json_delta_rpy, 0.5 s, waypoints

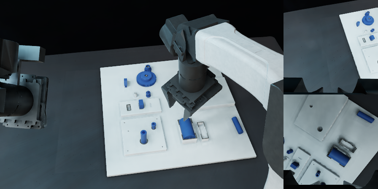R 323 -150 117, 20 -14 -97, -85 -52 -10, 47. L 297 169 178, 59 -16 -79, -26 -97 0, 30. Camera -112 -3 708, 64 -9 -76, -15 -99 -2

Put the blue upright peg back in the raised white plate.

{"right": {"position": {"x": -9.3, "y": 34.9, "z": -10.8}, "rotation": {"roll": -6.1, "pitch": -3.5, "yaw": 39.6}, "grip": 0.65}, "left": {"position": {"x": -0.1, "y": 0.0, "z": -0.2}, "rotation": {"roll": 0.1, "pitch": 0.1, "yaw": -0.1}}}
